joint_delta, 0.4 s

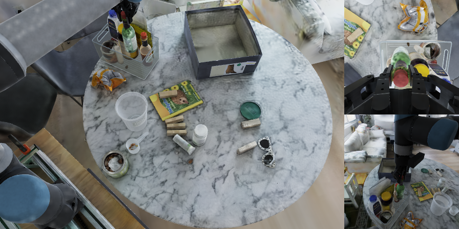R joints -172 -71 79 -98 -90 175, 600 223 288, 0 1 -100, -23 97 1, 26. Camera 193 -356 885, 34 30 -89, 66 -75 0

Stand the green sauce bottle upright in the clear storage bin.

R500525589388500500474
